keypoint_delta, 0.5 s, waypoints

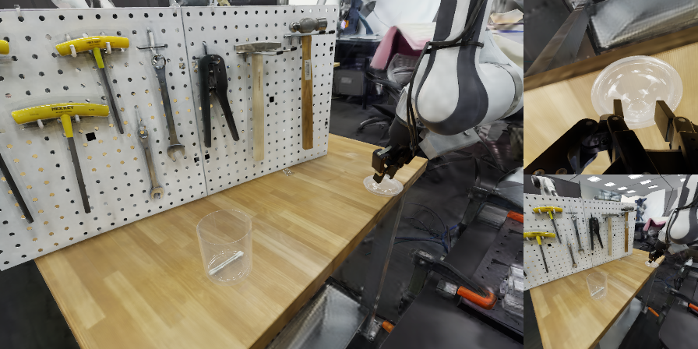R 294 359 627, -13 96 24, -89 0 -46, 36. Camera 395, -1 49 87, 100 3 0

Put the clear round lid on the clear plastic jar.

R502498499467500483530500515
